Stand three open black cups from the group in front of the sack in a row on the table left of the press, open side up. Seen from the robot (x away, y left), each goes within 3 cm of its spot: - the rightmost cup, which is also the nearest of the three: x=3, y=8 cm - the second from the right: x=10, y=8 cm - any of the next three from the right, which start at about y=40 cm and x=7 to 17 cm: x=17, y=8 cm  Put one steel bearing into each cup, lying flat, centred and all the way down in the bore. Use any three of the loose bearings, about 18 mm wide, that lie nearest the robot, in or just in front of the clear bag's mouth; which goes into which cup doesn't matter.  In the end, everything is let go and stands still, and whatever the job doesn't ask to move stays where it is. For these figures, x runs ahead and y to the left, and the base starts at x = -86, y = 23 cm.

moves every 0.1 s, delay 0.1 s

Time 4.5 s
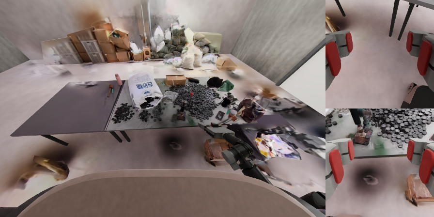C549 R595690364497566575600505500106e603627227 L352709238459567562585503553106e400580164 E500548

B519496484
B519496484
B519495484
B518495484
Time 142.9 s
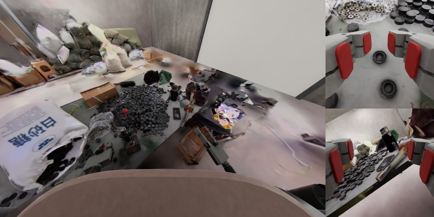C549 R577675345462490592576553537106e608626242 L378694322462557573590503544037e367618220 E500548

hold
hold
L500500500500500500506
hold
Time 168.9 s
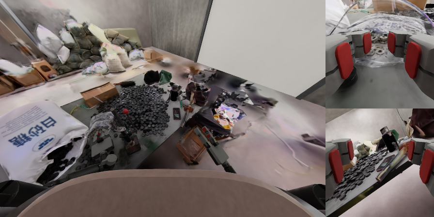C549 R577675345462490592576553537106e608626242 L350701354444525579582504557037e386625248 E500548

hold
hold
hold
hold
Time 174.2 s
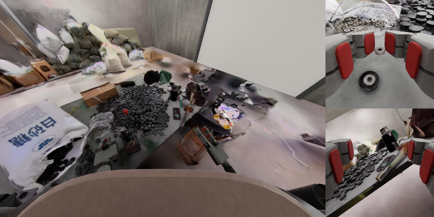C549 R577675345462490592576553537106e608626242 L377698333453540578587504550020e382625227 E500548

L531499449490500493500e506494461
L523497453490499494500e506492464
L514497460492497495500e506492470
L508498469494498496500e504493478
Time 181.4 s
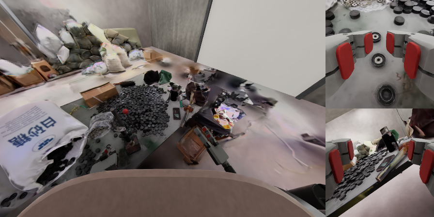C549 R577675345462490592576553537106e608626242 L388695311457560568586503551034e384621207 E500548

hold
hold
hold
L500500500500500500505
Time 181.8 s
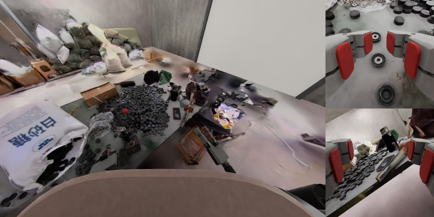C549 R577675345462490592576553537106e608626242 L388695311457560568586503551035e384621207 E500548

hold
hold
hold
hold
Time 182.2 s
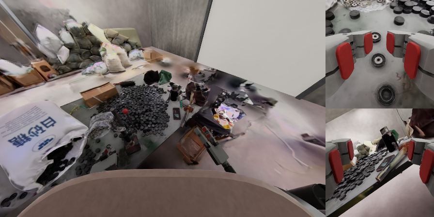C549 R577675345462490592576553537106e608626242 L388695311457560568586503551035e384621207 E500548

hold
hold
hold
L500500500500500500505
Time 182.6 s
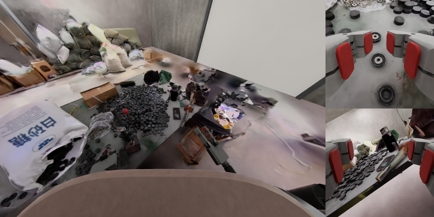C549 R577675345462490592576553537106e608626242 L388695311457560568586503551032e384621207 E500548

hold
hold
hold
hold
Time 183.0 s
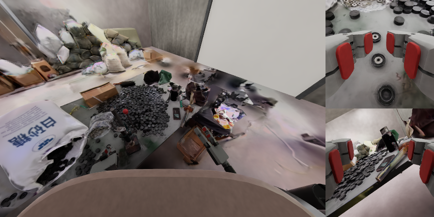C549 R577675345462490592576553537106e608626242 L388694311457560568586503551034e384621207 E500548

hold
hold
hold
L500501500500500500506
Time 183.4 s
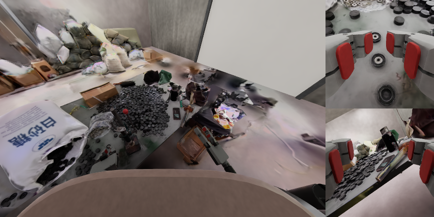C549 R577675345462490592576553537106e608626242 L388694311457560568586503551034e384621207 E500548

hold
hold
hold
L500500500500500500505
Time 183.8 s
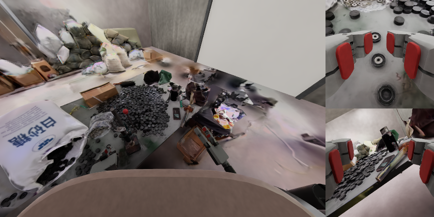C549 R577675345462490592576553537106e608626242 L388694311457560568586503551035e384621207 E500548

hold
hold
hold
hold
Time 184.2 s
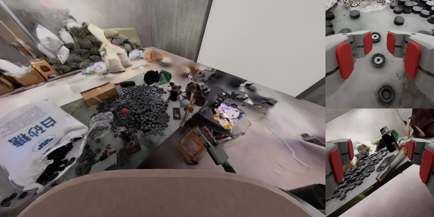C549 R577675345462490592576553537106e608626242 L388694311457560568586503551036e384621207 E500548

hold
hold
hold
hold
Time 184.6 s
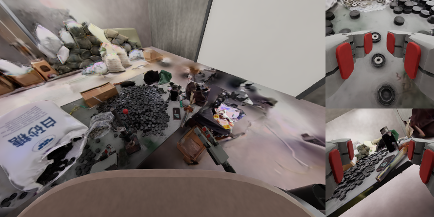C549 R577675345462490592576553537106e608626242 L388694311457560568586503551035e384621207 E500548

hold
hold
hold
hold
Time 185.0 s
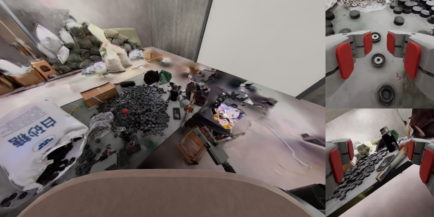C549 R577675345462490592576553537106e608626242 L388694311457560568586503551036e384621207 E500548

hold
hold
hold
hold
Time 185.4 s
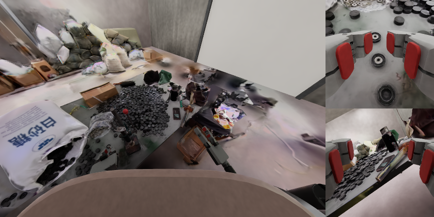C549 R577675345462490592576553537106e608626242 L388694311457560568586503551035e384621207 E500548

hold
hold
hold
hold
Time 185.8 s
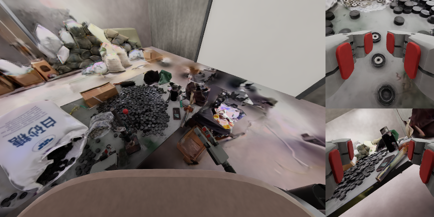C549 R577675345462490592576553537106e608626242 L388694311457560568586503551034e384621207 E500548

hold
hold
hold
hold
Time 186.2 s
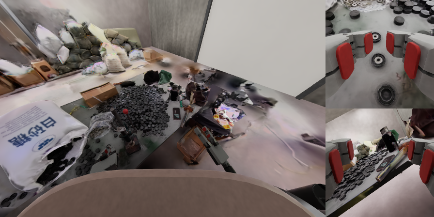C549 R577675345462490592576553537106e608626242 L388694311457560568586503551034e384621207 E500548

hold
hold
hold
L500500500500500500505
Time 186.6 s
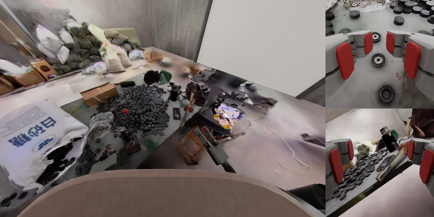C549 R577675345462490592576553537106e608626242 L388694311457560568586503551034e384621207 E500548

hold
L497502503e497500502
L488507513501503501500e485499510
L474510526501506503500e469497519
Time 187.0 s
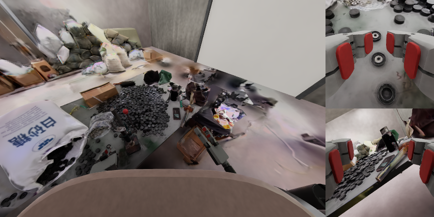C549 R577675345462490592576553537106e608626242 L387696312458560568586503550034e382621208 E500548

L456508537501506504500e458493529
L443502545502504504500e453487534
L432491554504502504500e453481537
L430479556505499502505e456476536
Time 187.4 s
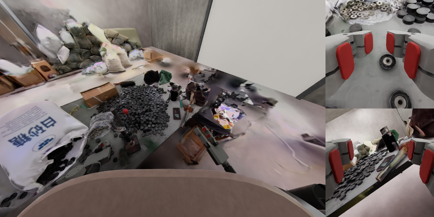C549 R577675345462490592576553537106e608626242 L368698328460556573590506544034e366617220 E500548

L434469553506498501500e463475531
L449470541505498501500e473477523
L468477526503498501500e484486515
L488489511e494494505
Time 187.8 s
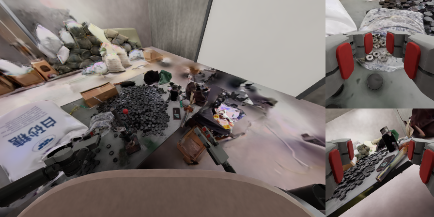C549 R577675345462490592576553537106e608626242 L344687348457550575588504547033e352608232 E500548

L498498503
hold
hold
hold
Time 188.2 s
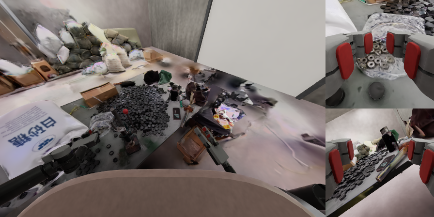C549 R577675345462490592576553537106e608626242 L342685350457550575588504547033e351607233 E500548

hold
hold
hold
hold
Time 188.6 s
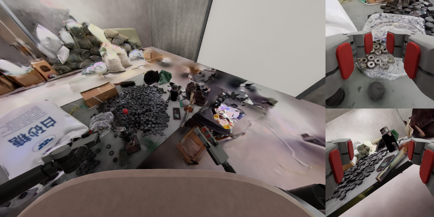C549 R577675345462490592576553537106e608626242 L342685350457550575588504547032e351607233 E500548

L500500500500500500505
hold
hold
L500501502500500500481
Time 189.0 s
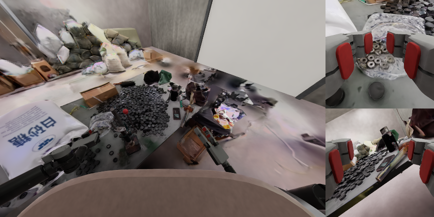C549 R577675345462490592576553537106e608626242 L342685350457550575588504547033e351607233 E500548

L500501505501500500481
L500500506
L500501506
L501501506
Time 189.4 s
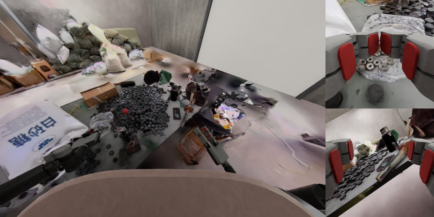C549 R577675345462490592576553537106e608626242 L342686351457549576588504547012e352607234 E500548

L501500506
L500503505
L500506504
L500508501
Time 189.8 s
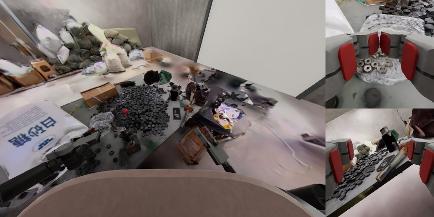C549 R577675345462490592576553537106e608626242 L342687354457549576588504547013e353608235 E500548

L500509500
L500510500
L500510501
L500511501
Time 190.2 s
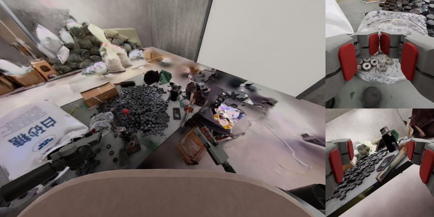C549 R577675345462490592576553537106e608626242 L342691354457549576588504547013e354610236 E500548

L500511500
L500510500
L500510500
L500510500
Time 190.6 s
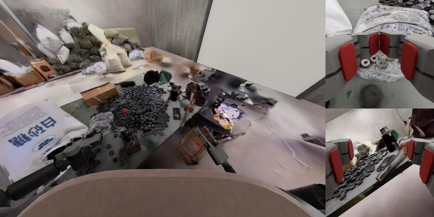C549 R577675345462490592576553537106e608626242 L342695354457549576588504547013e357612236 E500548

L500510500
L500510501
L500510501
L500510500
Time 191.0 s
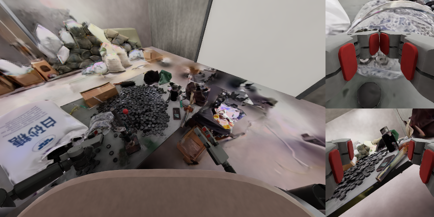C549 R577675345462490592576553537106e608626242 L342699354457549576588504547013e359614236 E500548

L500509500
L500506500
L500505500
L500504500
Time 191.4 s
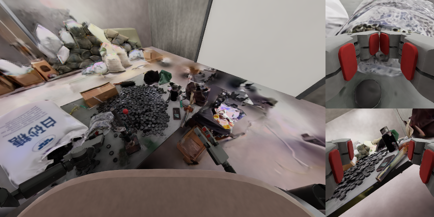C549 R577675345462490592576553537106e608626242 L342703354457549576588504547013e361615237 E500548

L500503500
L503502502
L506501504
L509500506
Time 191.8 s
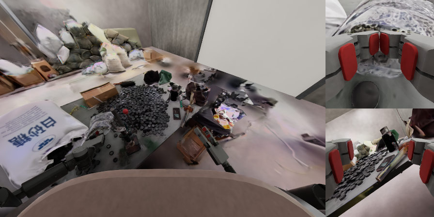C549 R577675345462490592576553537106e608626242 L343703355457549576588504547013e362616238 E500548

L510500506
L510500507
L510500507
L509501505
